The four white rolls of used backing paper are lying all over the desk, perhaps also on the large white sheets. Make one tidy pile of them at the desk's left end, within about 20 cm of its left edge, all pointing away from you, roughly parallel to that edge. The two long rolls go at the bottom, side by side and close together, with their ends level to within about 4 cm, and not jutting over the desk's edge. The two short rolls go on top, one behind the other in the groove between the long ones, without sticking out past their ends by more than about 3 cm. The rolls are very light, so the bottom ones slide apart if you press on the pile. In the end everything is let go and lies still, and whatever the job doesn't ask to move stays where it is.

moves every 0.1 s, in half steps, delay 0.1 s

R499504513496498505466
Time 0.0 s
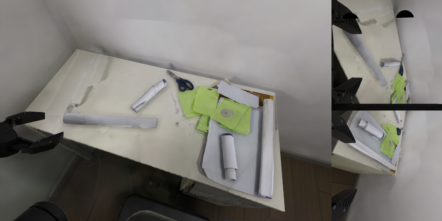C561 R623623241494560580600501507108e579635153 L409628306551560561578498437108e388629198

R498510525493494508466
R499514539489490511470
R499518545488488514485
R497520555485488516500e580452515
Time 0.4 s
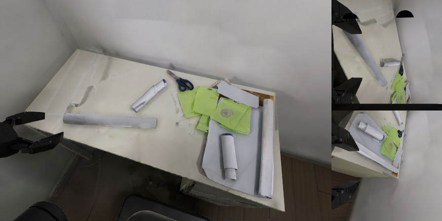C561 R623625246486563576599508511075e587631155 L409628306551560561578498437108e388629198

R496522559484486517500e582446522
R493526560481488516500
R490530567479490515500
R480530572481494510500
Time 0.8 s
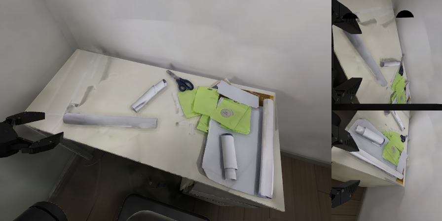C561 R622630258473569567596521517074e602622160 L409628306551560561578498437108e388629198

R479530569482500508500
R470532563481510503500e562418527
R459536565480516501500e555428540
R447536561483526495500e543442532
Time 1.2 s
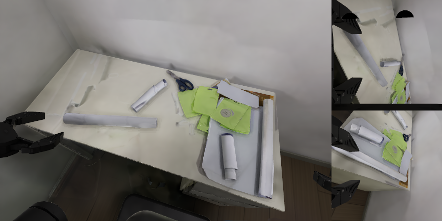C561 R619636269470574560595526515074e612612165 L409628306551560561578498437108e388629198

R440534558482534491500e537436519
R436534547484542487500e531434504
R433538533482550486500e526436500
R434544519477554487500e523442501
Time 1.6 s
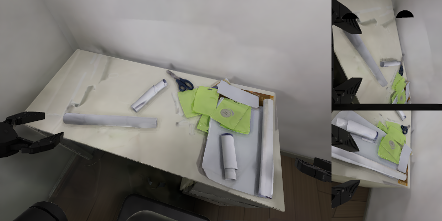C561 R612639279481577561598520504074e617605168 L409628306551560561578498437108e388629198

R434550503476552486500e523444512
R440550493477546488500e524448521
R445546486480534490500e523450529
R463530489489512496500
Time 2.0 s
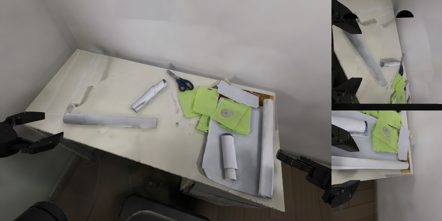C561 R603644282506583556596511473074e621596169 L409628306551560561578498437108e388629198

R487512495
R499504497
hold
hold
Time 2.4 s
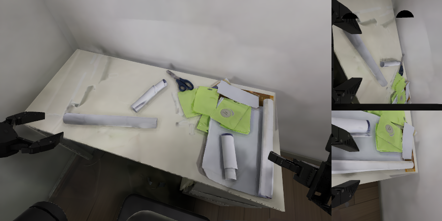C561 R600647282509584553595509470074e622593172 L409628306551560561578498437108e388629198

R502524512
R505546524
R507568531
R508576538
R509572532
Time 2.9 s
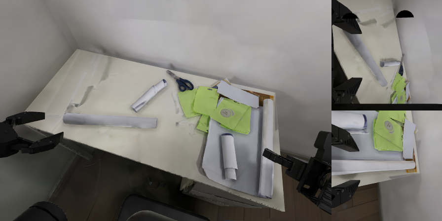C561 R601656288509584554595510470074e624587177 L409628306551560561578498437108e388629198

R509562525
R506550517
R506540511
R504524501496498499460
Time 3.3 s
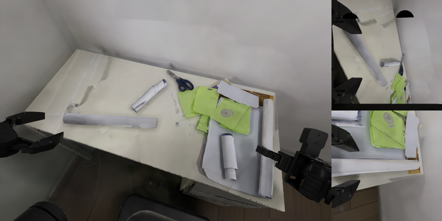C561 R602666294509584554595509470074e627573189 L409628306551560561578498437108e388629198

R501508498498498499460
R500500500500500500464
R501498503500500500482
R501498503500500500492
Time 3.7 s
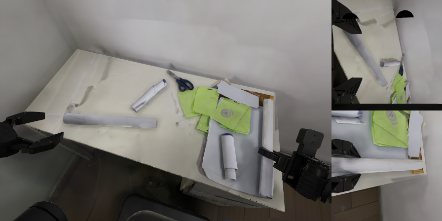C561 R602668294509585553595509470038e627571191 L409628306551560561578498437108e388629198

R501498503500500500492
R500498500500500500492
hold
R500474500500500500506 L523498503501510503468
R500448500 L546496508501520507468
R485414509502492501500 L572494510501532509471
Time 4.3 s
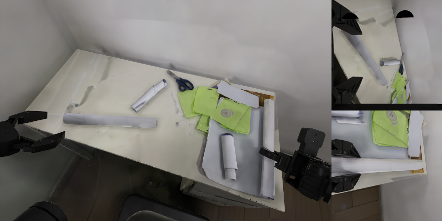C561 R603666293509585551595508470038e627571190 L411628306553560560575499434098e387628200

R472392515504486500500 L586492511502538512485
R438398527504466495500 L601490513504542512500
R406420531503446493500 L611490514506546513500
R394450526501438487500 L614490516507548514500
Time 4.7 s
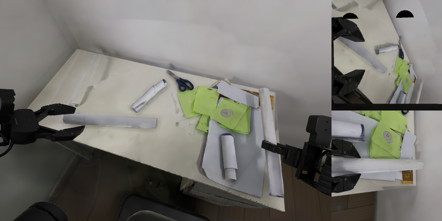C561 R593648295500585553599508487038e626568189 L429626309562564545555506416076e380623210

R395472525503438488500 L614490516507550514500
R391486519501438487500 L612488515508550512500
R391490519501438487500 L612490517510548513500
R389488520502438490500 L611490519511546511500
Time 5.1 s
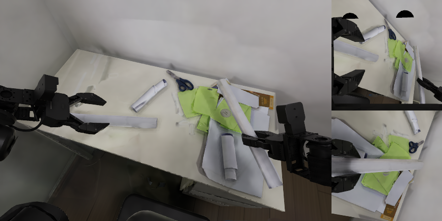C561 R571642301483584551595500531038e622552203 L452623312568568526522516404076e372613231

R390488520504438491500 L610490516511546509500
R392486521506440491500 L599492516511544509500
R392486521506440491500 L590494517510540508500
R396486523507442494500 L577496518510532508500
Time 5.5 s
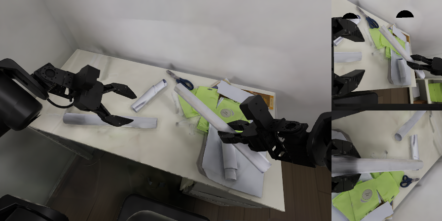C561 R549639305467585542572493569038e614543217 L475620315570570509488525404076e371592252

R400488522507444494500e464494563 L563500519508528507500
R417492518506454496500 L553504513507524505500
R428492514505462498500 L547508512505520504500
R462496508503480499500 L527504507503512503500
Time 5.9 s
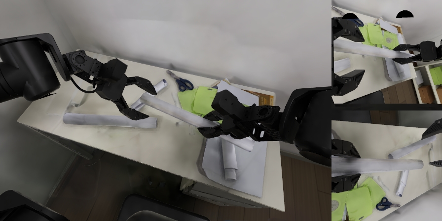C561 R530636309456584532542487590038e607541228 L488619317569572500468530410076e378561265

R488500504501494498500 L509502504
hold
hold
hold
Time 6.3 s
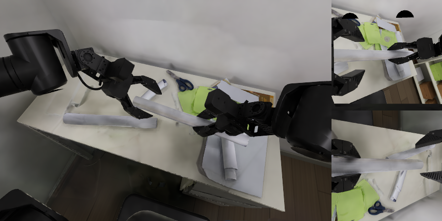C561 R527636309455584530536486592038e605540231 L491619318568573498465531412076e382557269

hold
L515518500
L532536500
L545552496
L549558496
L545556495
